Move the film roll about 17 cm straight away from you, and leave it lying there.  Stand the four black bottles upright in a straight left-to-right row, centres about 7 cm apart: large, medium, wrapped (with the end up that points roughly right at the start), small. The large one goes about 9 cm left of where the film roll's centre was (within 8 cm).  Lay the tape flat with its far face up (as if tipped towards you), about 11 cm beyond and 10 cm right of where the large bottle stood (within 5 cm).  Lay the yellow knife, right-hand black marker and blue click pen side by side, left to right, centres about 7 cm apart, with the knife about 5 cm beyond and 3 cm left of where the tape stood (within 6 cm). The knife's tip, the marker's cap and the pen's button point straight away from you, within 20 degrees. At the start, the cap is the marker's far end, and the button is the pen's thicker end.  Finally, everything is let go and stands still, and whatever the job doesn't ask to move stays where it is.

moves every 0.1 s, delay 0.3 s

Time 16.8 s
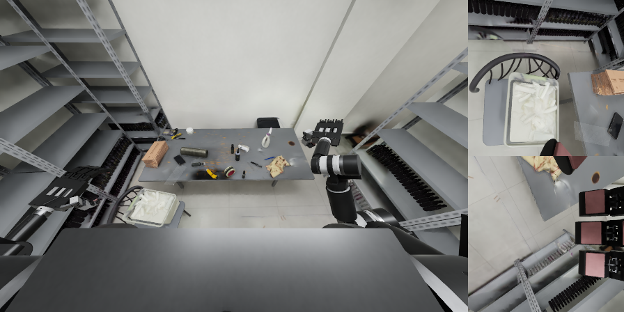C553 R620635376485563576599504516039e620645270 L314672313565563542567479429122e301579201 E500552

B522496485
B522496485
B522496485
B522496485
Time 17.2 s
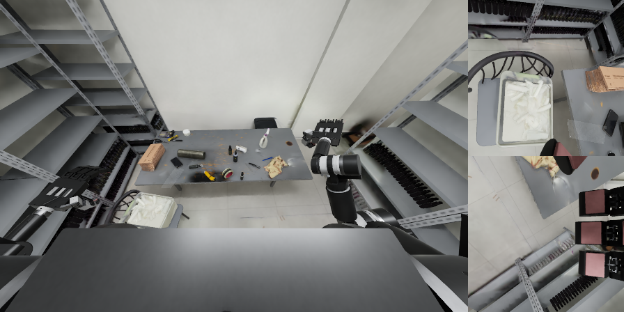C552 R623638377485563576599504515039e622648271 L316676318565563542566479428122e302582206 E500552

B522497485
B522497486
B522497486
B522497485
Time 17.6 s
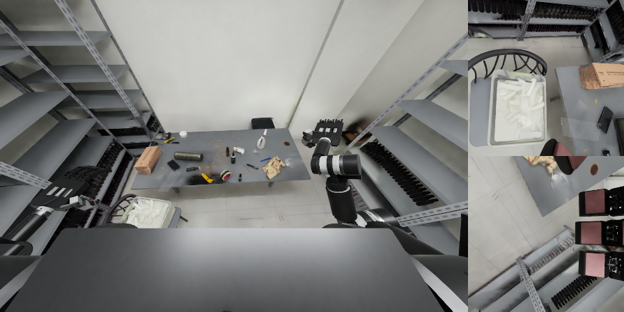C553 R622635381485563576599504516039e622645276 L316673320565563542567479429122e302579208 E500552

B522496485
B522496485
B522496485
B522496485
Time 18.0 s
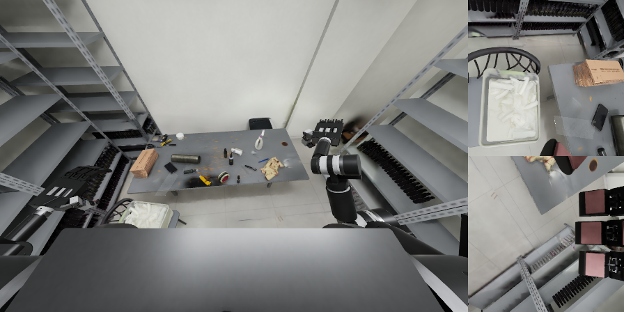C553 R622637377485563576599504515039e621647271 L315675317565563542566479428122e301581205 E500552

B522497485
B522497485
B522497485
B521497485
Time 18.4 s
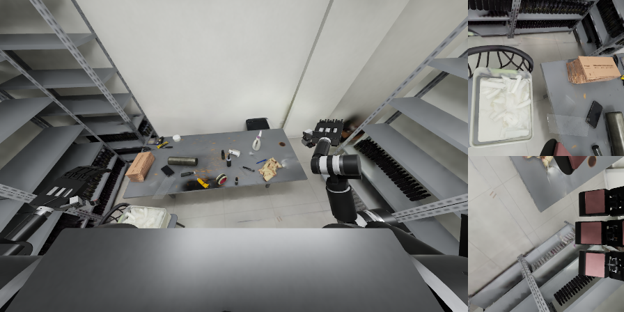C553 R622635381484563576598504517039e623645275 L316673316565563543568479429122e304579204 E500552

B522496485
B522496485
B522496485
B522497485
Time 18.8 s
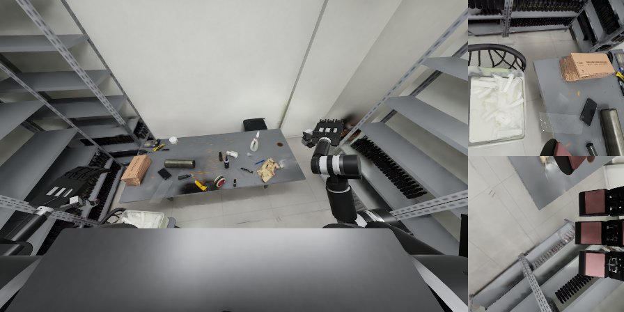C552 R623640377485563576599504516039e622650272 L316678316565563542567479429122e302585204 E500552

B522497485
B522497485
B522497485
B522496486
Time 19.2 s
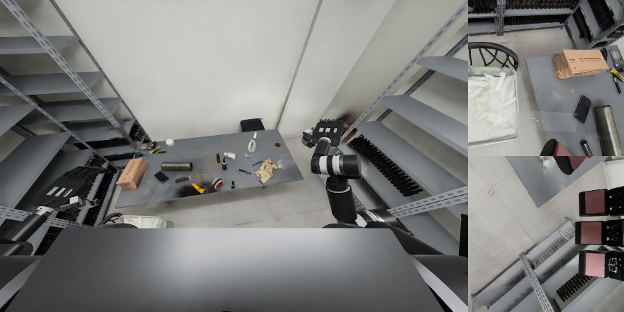C552 R621635382485563576599504516039e620645276 L314673320565563542567479429122e301580208 E500552

B522496486
B522496485
B522497485
B522497485
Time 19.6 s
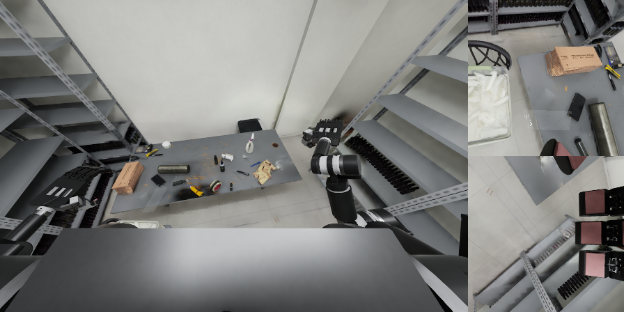C553 R618637379484563576598504517039e618647274 L312675315565563543567479429122e299581203 E500552

B522497485
B522497485
B522497485
B522497485
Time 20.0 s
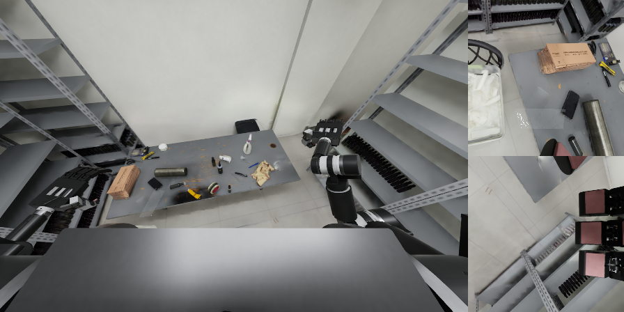C552 R624637379484563576599504516039e624647274 L317675316565563542567479429122e304581204 E500552

B522497485
B522497485
B522496485
B522496485
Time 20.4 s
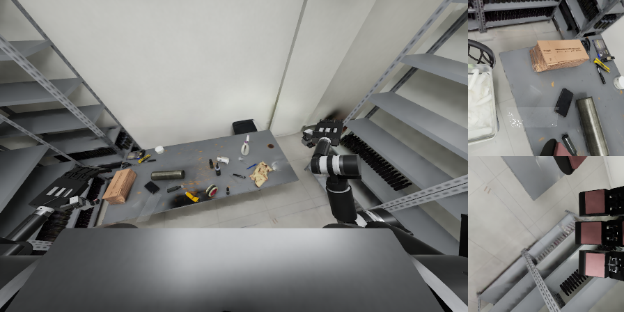C552 R621637379484563576598504517039e622647274 L315675314564563543568479429122e303581202 E500552

B522496485
B522497485
B522497485
B522497485
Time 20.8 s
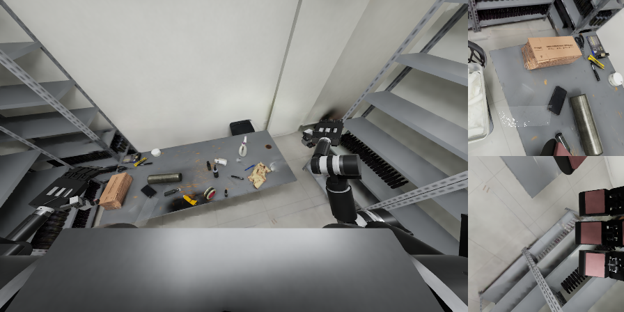C552 R623635380485563576599504516039e622646274 L316673318565563542567479429122e302580206 E500552

B522497485
B522497485
B523497485
B523497486
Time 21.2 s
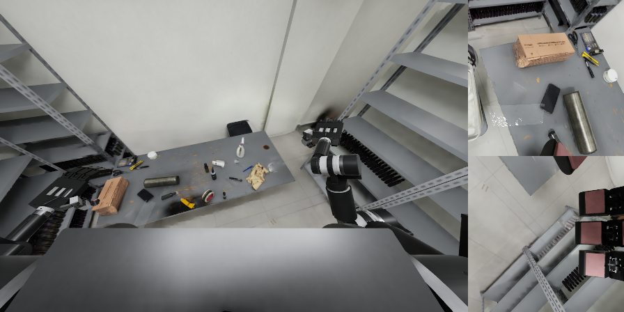C552 R624635379485563576599504516039e623646274 L317673318565563542567479429122e304580206 E500552

B523497485
B523497485
B522497485
B522497485
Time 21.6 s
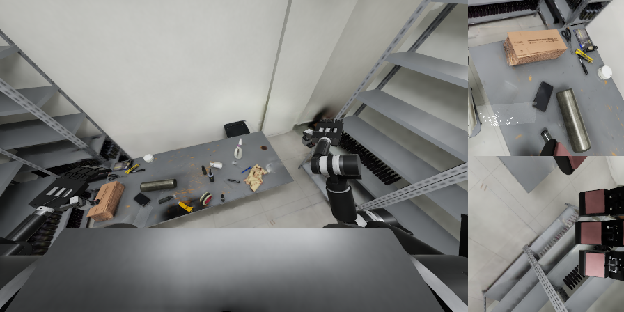C552 R623637379484563576598504517039e624647274 L317675313564563543568479430122e305581201 E500552

B522497485
B522497485
B522497485
B522497485
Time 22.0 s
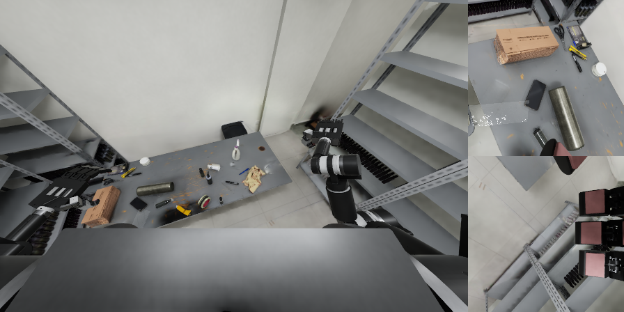C552 R620637379484563576598504517039e620647274 L314675316565563543567479429122e301581204 E500552

B522497485
B522497485
B523497486
B523497486
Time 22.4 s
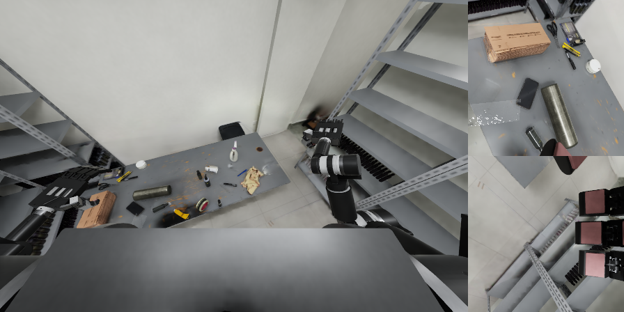C552 R623636381484563576599504517039e623646275 L317674318565563542567479429122e304580206 E500552

B523497485
B523497485
B522497485
B522497485
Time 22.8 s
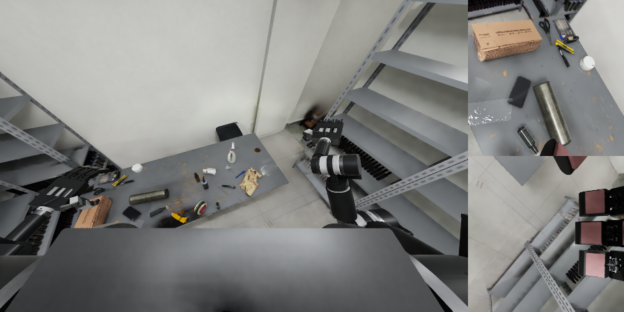C552 R623632383484563576598504517039e624642278 L317670318564563543568479430122e305576206 E500552

B522497485
B522497485
B522497485
B518497489
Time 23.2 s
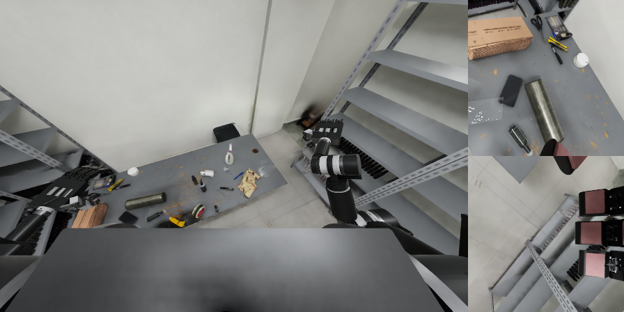C553 R622639376485563576599504516039e622649271 L316677315565563542567479429122e302583203 E500552

B513497492
B508498495
hold
hold
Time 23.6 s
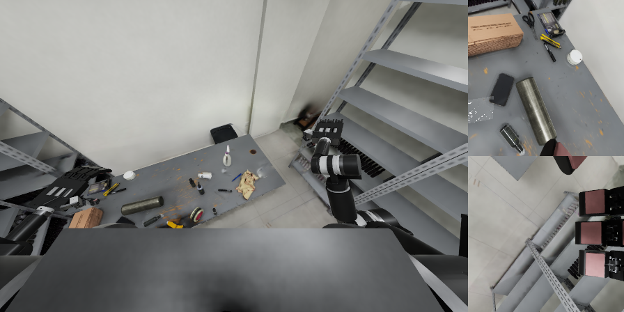C553 R625635376485563576599504516039e624645271 L318673315565563542567479429122e304579203 E500552

hold
hold
R500507500e501507499 L500507500e500507500
R500514500e501514499 L500514500e500514500
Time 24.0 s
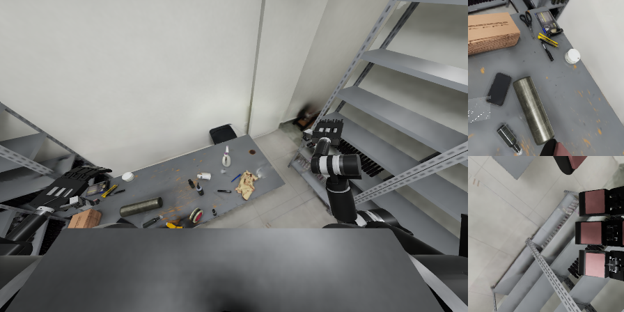C553 R624635376485563576599504516039e624646271 L318673315565563542567479429122e304580203 E500552

R500518500e500519499 L500518500e500518500
R501518500e500519499 L500518500e500518500
R501518499e501519499 L500519500e500518500
R500518499e501519499 L501519500e500518500
R500518500e501518499 L500518500e500518500
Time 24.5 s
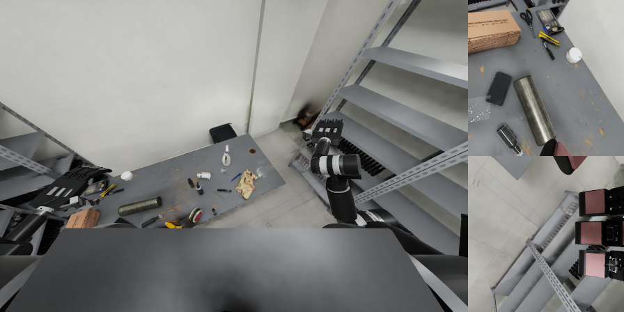C553 R617643376484563576599504517039e617653271 L311681313565563543567479429122e298587201 E500552

R500518500e501518499 L500517500e500518500
R500519500e500519499 L500518500e500518500
R500519500e500519499 L500518500e500518500
R500518500e501519499 L500518500e500518500
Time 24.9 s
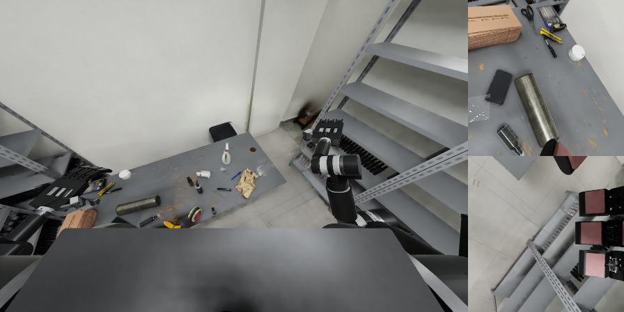C552 R620635380484563576598504517039e620646275 L314674316565563543567479429122e301580204 E500552

R500518500e501518500 L500518500e500518500
R500518500e501519499 L500518500e500518500
R500518500e500519499 L500518500e500518500
R500518500e501519499 L501519500e500518500
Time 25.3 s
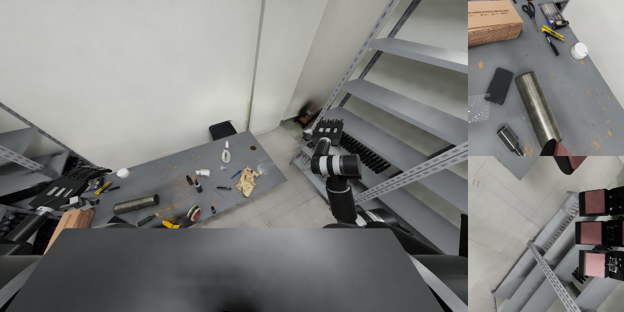C552 R623637379485563576599504516039e623647274 L316675316565563542567479429122e303581204 E500552

R500518500e501518499 L501518500e500518500
R501518500e501518499 L500518500e500518500
R501518500e501519499 L500518500e500518500
R500518499e500519499 L500518500e500518500
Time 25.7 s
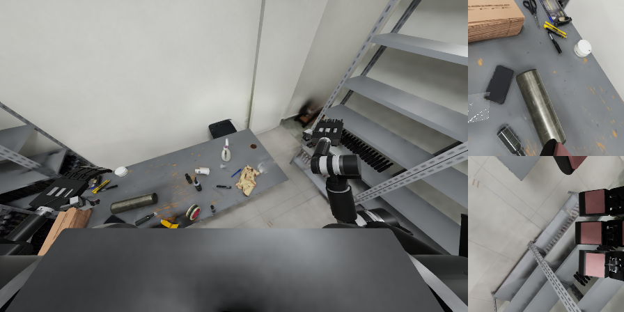C553 R621641377483563576598504518039e623652272 L316680310564563543568479430122e304586198 E500552

R500518499e500519499 L500518500e500518500
R500518500e501519499 L500518500e500518500
R500518500e501518499 L500518500e500518501
R500518500e501518499 L500518500e500518501
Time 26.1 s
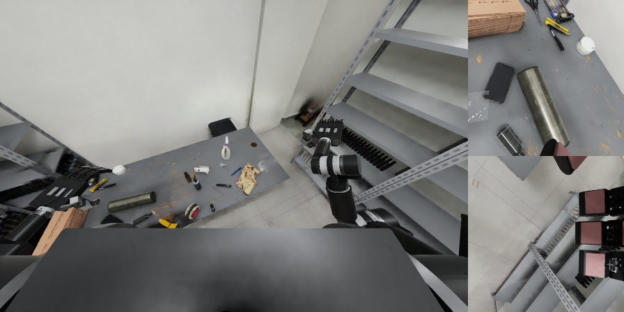C552 R619637376485563576599504516039e619647271 L313675314565563542567479429122e300581202 E500552

R500519500e501519499 L500518500e500518500
R500519500e501519499 L500518500e500518500
R500518500e501519499 L500518500e500518500
R501518500e500519499 L500518500e500518500
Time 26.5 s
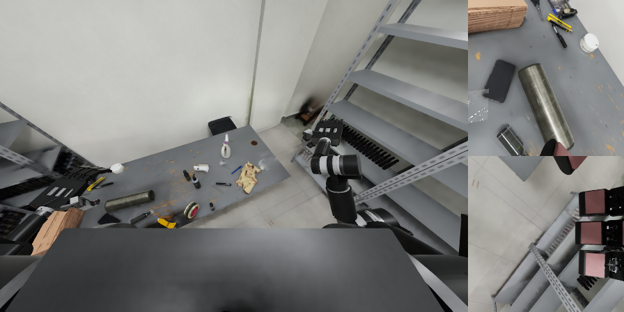C552 R621637379484563576598504517039e621647273 L315675315565563543567479429122e302581203 E500552

R501518500e501519499 L500518500e500518500
R500518500e501518499 L500518500e500518500
R500518500e501518499 L500518500e500518500
R500518500e500519499 L500518501e500518501
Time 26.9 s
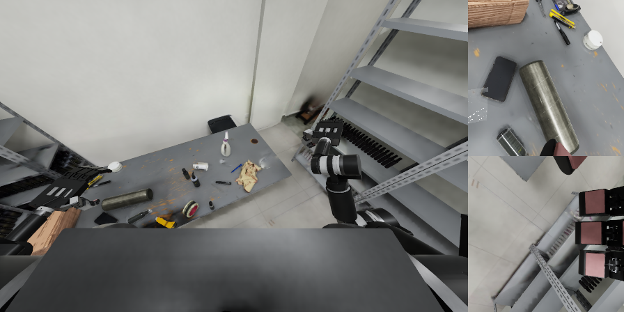C552 R622637381483563576598504518039e623648276 L316675314564563543568479430122e305582202 E500552

R500518500e500519499 L500518501e500518501
R500518500e501519499 L500518500e500518500
R500518499e501519499 L501518500e500518500
R500518499e501519499 L501518500e500518500
